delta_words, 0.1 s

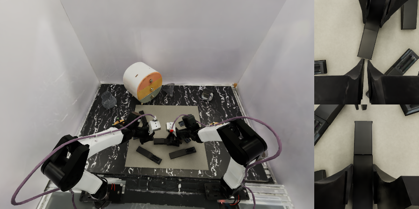R 42 793 346, -88 47 -1, -1 0 100, 34. L -48 747 342, 74 66 16, 25 -4 -97, 3. Camera 817, -2 78 62, 100 3 0

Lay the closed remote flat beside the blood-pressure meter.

R close 16 L left 4 up 6 away 8 tipnear 3 ccw 15 tipleft 3 close 3
